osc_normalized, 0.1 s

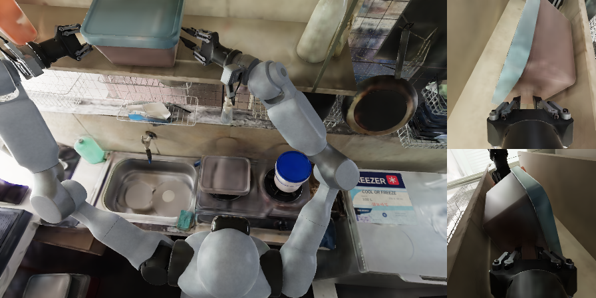R 553 181 887, 52 85 8, 20 -21 96, 26. L 547 417 885, 80 -60 -5, -21 -20 -96, 25. Camera -81 17 1282, 53 3 -85, 8 -100 2

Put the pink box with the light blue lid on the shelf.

[0.020, -0.028, 0.001, -0.002, -0.003, 0.005, 0.42, 0.005, 0.036, -0.004, 0.000, 0.000, 0.000, 0.43]
